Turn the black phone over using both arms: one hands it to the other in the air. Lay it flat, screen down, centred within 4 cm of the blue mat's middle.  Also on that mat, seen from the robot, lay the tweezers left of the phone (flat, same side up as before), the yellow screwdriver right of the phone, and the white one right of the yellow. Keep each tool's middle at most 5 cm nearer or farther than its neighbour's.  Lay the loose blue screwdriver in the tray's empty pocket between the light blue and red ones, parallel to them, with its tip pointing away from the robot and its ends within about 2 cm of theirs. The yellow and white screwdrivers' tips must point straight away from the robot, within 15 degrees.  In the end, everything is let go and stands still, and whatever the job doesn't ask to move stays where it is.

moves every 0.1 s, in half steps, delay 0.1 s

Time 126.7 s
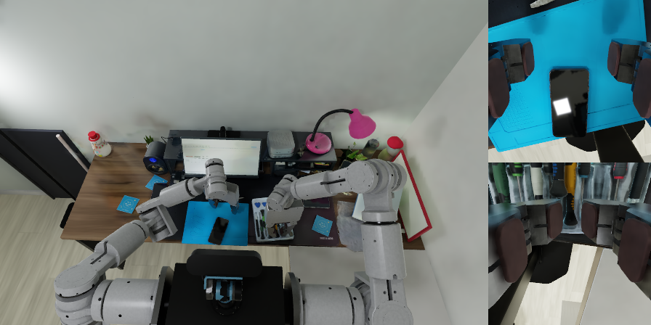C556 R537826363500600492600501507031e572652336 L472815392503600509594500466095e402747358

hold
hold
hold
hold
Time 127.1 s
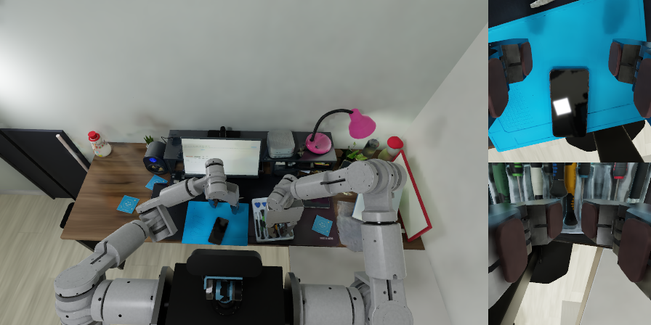C556 R537826363500600492600501507031e572652336 L472815392503600509594500466095e402747358

hold
hold
hold
L500500500500500500505
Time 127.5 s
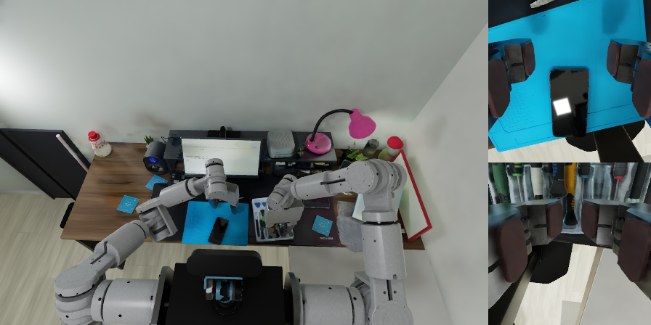C556 R537826363500600492600501507031e572652336 L472815392503600509594500466095e402747358

hold
hold
L500500500500500500506
hold
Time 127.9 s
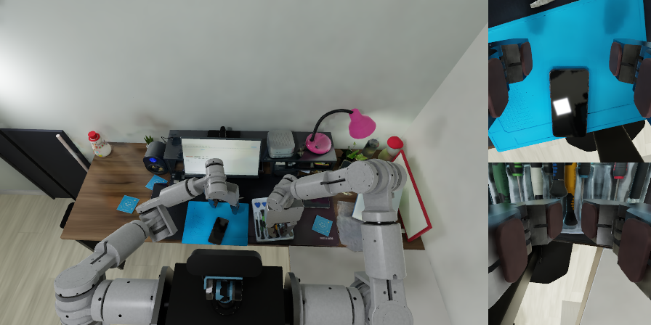C556 R537826363500600492600501507031e572652336 L472815392503600509594500466096e402747358

hold
L500500500500500500507
hold
hold
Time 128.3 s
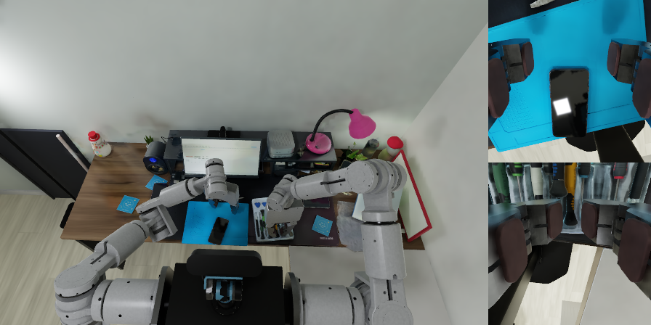C556 R537826363500600492600501507031e572652336 L472815392503600509594500466093e402747358

L500500500500500500505
hold
hold
R500500500506500500500 L500500500500500500505
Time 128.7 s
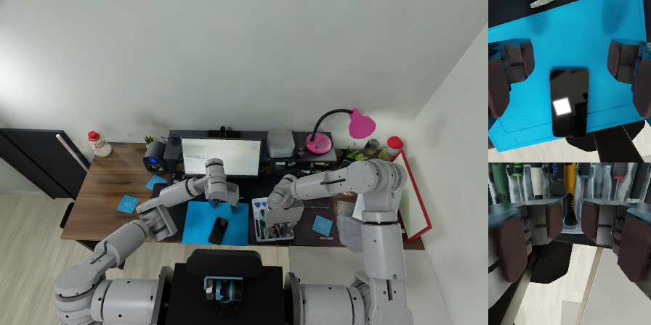C556 R537826363500600492600501507031e572651336 L472815392503600509594500466095e402747358

R500500500510500502500
R503498500513500502500
R500498500516500502500
R501498499516498499500
